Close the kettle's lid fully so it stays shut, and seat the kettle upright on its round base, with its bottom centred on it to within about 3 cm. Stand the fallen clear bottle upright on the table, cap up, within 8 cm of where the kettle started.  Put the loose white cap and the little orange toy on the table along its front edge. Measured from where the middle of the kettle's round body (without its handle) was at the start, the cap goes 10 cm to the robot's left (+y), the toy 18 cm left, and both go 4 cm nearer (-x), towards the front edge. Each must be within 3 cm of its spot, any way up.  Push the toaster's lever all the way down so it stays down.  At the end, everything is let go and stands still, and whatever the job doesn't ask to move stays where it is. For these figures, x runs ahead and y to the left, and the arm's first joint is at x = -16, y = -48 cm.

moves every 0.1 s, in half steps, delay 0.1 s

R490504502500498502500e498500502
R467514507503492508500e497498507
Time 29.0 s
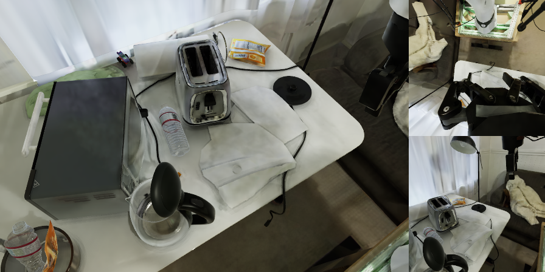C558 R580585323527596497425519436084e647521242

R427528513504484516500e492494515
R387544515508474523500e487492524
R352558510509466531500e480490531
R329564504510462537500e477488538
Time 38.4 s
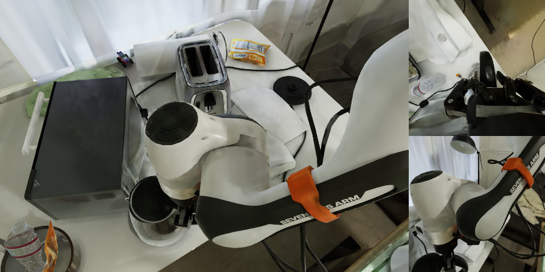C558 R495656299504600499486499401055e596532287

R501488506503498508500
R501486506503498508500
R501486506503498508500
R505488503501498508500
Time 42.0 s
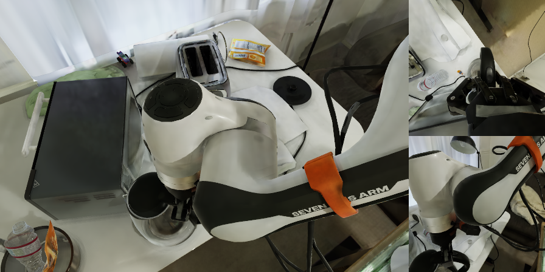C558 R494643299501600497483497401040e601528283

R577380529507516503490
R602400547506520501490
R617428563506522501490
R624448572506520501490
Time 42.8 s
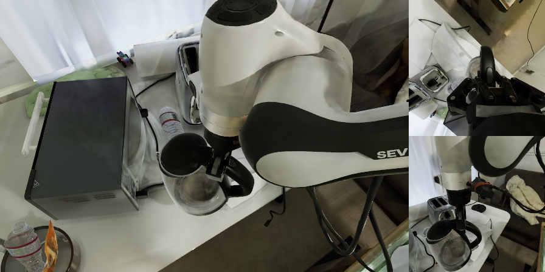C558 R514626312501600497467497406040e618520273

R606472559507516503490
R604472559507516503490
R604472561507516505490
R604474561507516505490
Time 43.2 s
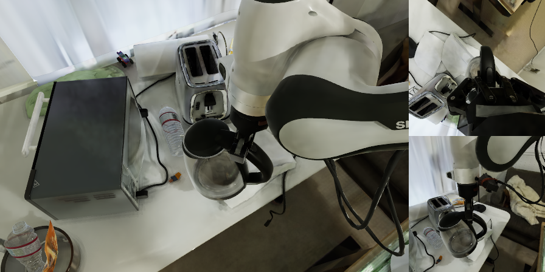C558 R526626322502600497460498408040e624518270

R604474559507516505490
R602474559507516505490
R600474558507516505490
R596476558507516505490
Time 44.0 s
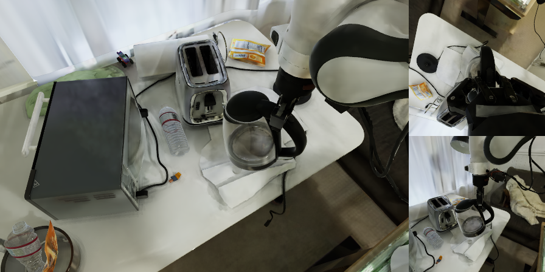C558 R549625341502600496448498415040e631517268

R585480570509516505490
R582482573511514504490
R580484575510514502490
R576486577510514502490
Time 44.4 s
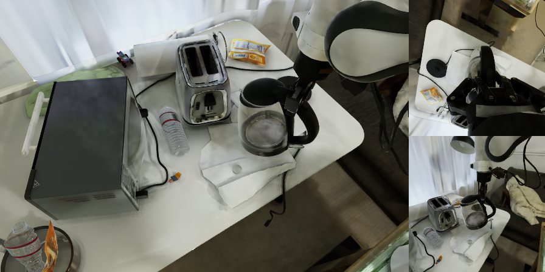C558 R559625351501600495441497419040e632517269

R573490582510514500490
R570492586510514500490
R565492593510514498490
R559490598508514499490
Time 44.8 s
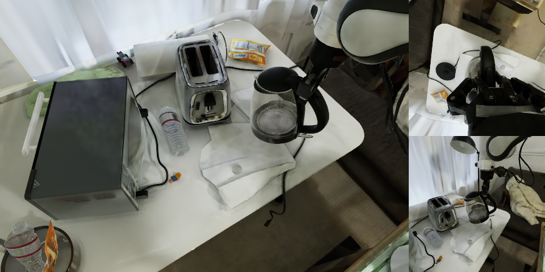C558 R569627361500600496435497424040e632517271

R556490603508514499490
R554490605508514499490
R552490605510514498490
R551492608510512497490
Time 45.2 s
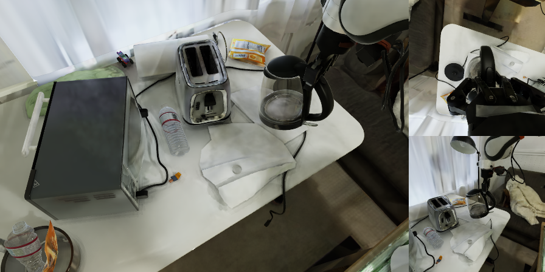C558 R576628374499600496430496429040e630518278

R547492608508512497490
R545492609508512497490
R543492609508514497490
R543492609508514497490
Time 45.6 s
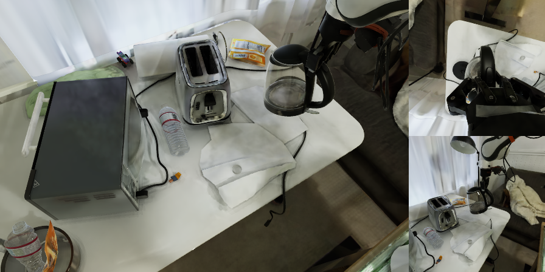C558 R581630387499600497425497434040e627521287

R543490607506514497490
R542490603506514497490
R534486578506510497490
R531484568504508497490
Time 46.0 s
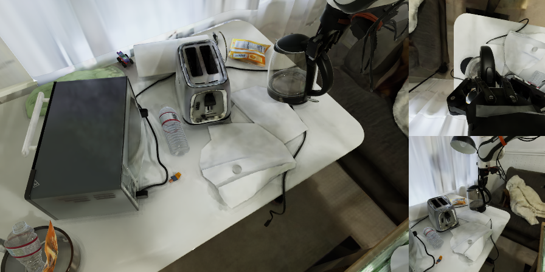C558 R586633401499600498421498439040e625524297

R527480559504508497490
R528476552502508498490
R527476546502508498490
R526476540502508498490
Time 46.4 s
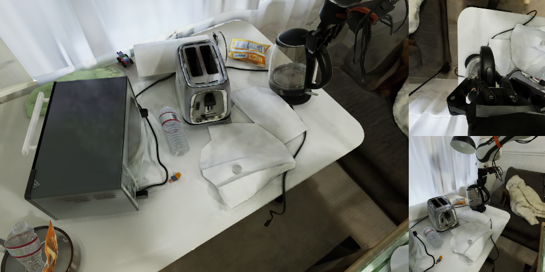C558 R588634410500600499419499441040e623527303

R523476533502506500490
R520474527502506500490
R520474523502506500490
R519472521502506500490
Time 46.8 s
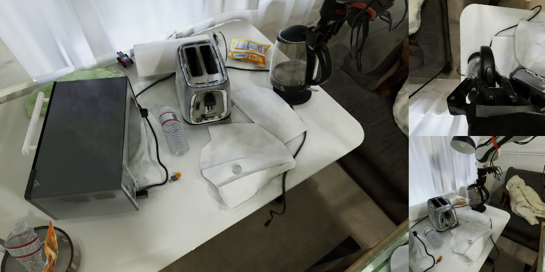C558 R590635414500600499418499443040e623529306

R519472521502506500490
R519472517502506500490
R518472513
R515472508
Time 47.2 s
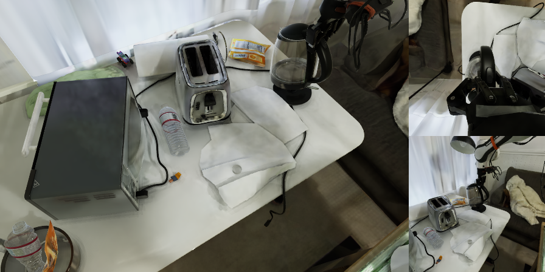C558 R591636417500600499417500444040e623531308

R515470504
R514470502
R514468500
R512472500
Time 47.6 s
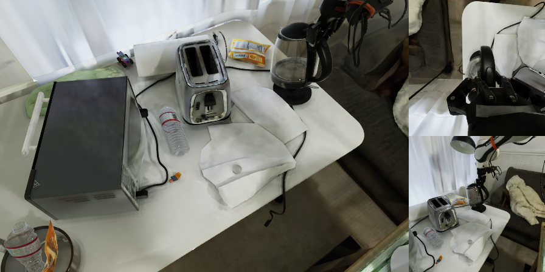C558 R591635418501600499417500444040e622531309

R510476497
R505484491
R500492490
R499498492
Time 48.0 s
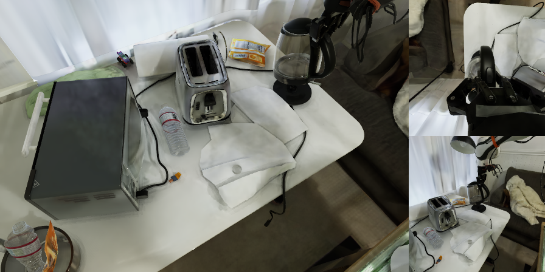C558 R593632419500600500416500445040e623530308

R499504492
R499506492
R499506494
R497504496
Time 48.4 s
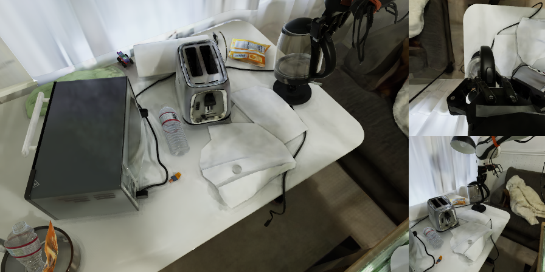C558 R593632418500600499416500446040e623530308

hold
hold
R496498503
R496498503
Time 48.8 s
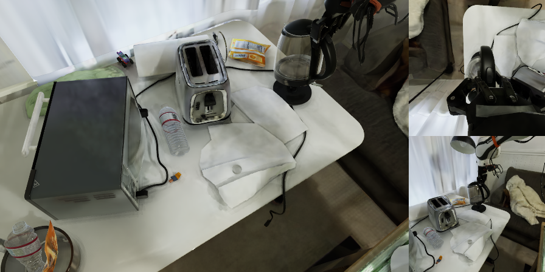C558 R593632417500600499416500445040e623530307

hold
R501502504
R501502504
hold
